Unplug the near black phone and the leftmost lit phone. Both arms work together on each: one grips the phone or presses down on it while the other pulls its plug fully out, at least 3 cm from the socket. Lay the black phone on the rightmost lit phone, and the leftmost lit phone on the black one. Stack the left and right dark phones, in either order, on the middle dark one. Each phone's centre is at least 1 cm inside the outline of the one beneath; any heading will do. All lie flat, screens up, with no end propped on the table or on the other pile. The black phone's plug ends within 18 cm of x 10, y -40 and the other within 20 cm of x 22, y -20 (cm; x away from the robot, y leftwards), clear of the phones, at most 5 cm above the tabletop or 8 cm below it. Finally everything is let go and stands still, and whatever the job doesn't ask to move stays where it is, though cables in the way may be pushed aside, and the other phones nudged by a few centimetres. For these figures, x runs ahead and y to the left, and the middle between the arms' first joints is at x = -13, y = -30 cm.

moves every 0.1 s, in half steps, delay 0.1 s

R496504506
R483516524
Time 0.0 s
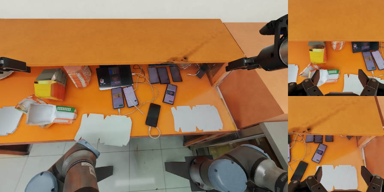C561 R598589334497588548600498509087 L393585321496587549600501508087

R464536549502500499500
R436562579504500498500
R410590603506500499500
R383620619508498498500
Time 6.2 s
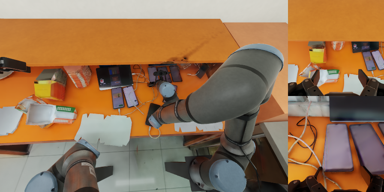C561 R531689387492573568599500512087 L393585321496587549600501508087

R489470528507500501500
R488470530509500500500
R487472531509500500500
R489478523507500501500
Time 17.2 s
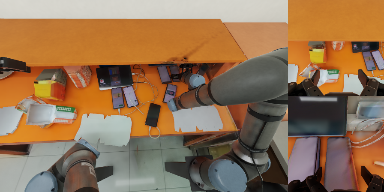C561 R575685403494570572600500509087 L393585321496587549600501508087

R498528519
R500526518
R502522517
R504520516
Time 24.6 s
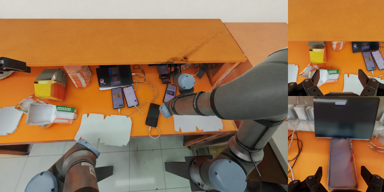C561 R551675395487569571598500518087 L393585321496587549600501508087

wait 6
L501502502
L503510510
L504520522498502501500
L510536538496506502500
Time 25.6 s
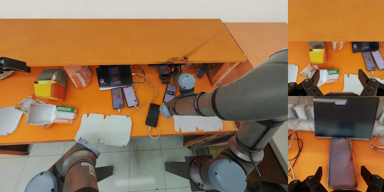C561 R551675395487570571598500518087 L393585321496587550600501508087

L519554555495508503500
L531570572493510504500
L546588589494510505500
L568604600495512507500
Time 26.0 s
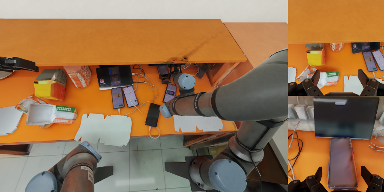C561 R551675395487570571598500518087 L395591327496588548600502505087

L591618611496512509500
L620632615497514508500
L650644613500516509500
L681656604503516510500
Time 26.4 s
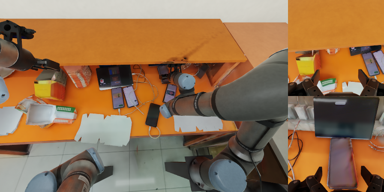C561 R551675395487570571598500518087 L405604340496588546600505499087

L651622574504512507500
L673628559505512506500
L695632541508512507500
L731646523512514505500
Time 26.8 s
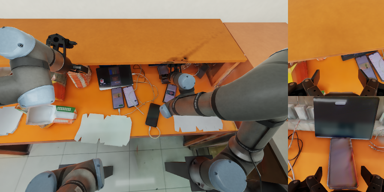C561 R551675395487570571598500518087 L424621351496588548599509494087

L689618511509512504500
L708624488513512503500
L720626462514514502500
L675600462512510501500
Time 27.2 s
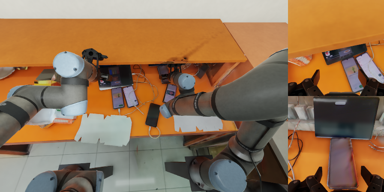C561 R551675395487570571598500518087 L449636353496585552599511489087

L693608435515512499500
L700610409518512496500
L714616378521514494500
L668590394517512494500
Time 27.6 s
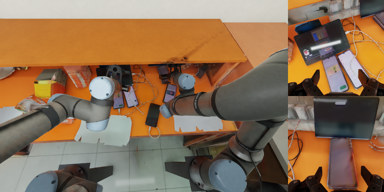C561 R551675395487569571598500518087 L473649347499582557598512484087

L662588372518512491500
L649584356517512489500
L646582336518512487500
L635578323519514484500
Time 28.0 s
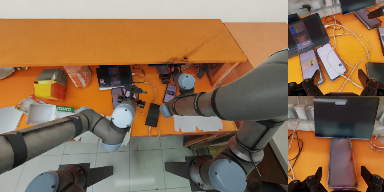C561 R551675395487569571598500518087 L494660332505577563598510480087

L617570319519514484500
L597560327516514483500
L574550340514512484500
L555540363511510486500
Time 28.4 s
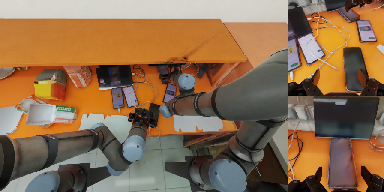C561 R551675395487569571598500518087 L509669311514572568597505475087

L539530389509508487500
L524520419506506490500
L514512448504504494500
L507506470
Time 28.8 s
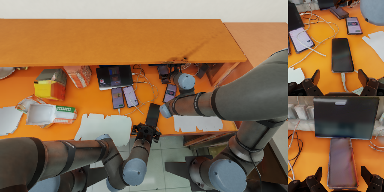C561 R551675395487569571598500518087 L515673297520568571596501472087

L504504485
L501502493
hold
hold
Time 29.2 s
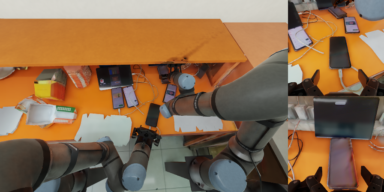C561 R551675395487569571598500518087 L516673294522567571596500471087

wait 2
R496502496
R483502488495500503500
R464504473487500506500
R444506454478502509500
R424508433470504512500
R408510410462508514500
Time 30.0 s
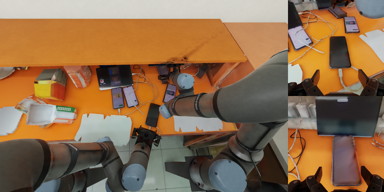C561 R548675392486572568598503517087 L515674294522567571596500471087

R400510385453512514500
R396508364448516512500
R401506342443520511500
R410502324441522507500
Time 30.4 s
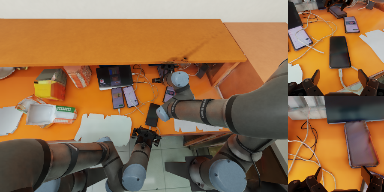C561 R536677380484582554599511512087 L515674294522567571596500471087

R423500310441526503500
R439496302443528497500
R459492301445530494500
R476488304450532489500
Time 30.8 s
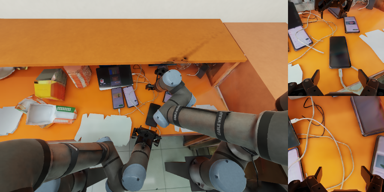C561 R526677358487593534599515498087 L515674294522567571596500471087

R491484317454530485500
R503482331461528484500
R512482353467526483500
R514484381474522484500
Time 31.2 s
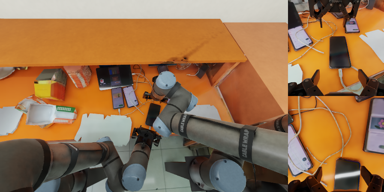C561 R524675336495598517598508484087 L515674294522567571596500471087

R514486412480516487500
R510490444489510492500
R505494466493506495500
R503496483
